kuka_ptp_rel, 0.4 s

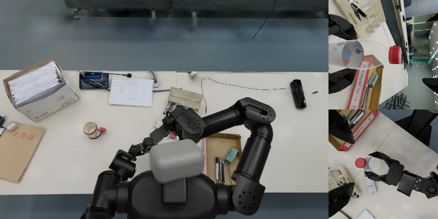R joints -99 -27 90 -138 -10 71 84, 297 -22 292, 0 0 -100, 77 64 0, 92. L joints 23 18 -15 -122 -3 11 -48, 302 -39 145, 33 -91 -26, -94 -34 0, 62. Camera 8 41 1311, 38 -1 -92, 1 -100 2

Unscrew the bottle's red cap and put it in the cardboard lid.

R: PTP_REL {A1 1.45, A2 -0.04, A3 2.06, A4 -0.26, A5 1.05, A6 -0.11, A7 -2.24}
R: GRIP(47.9)
L: GRIP(21.2)
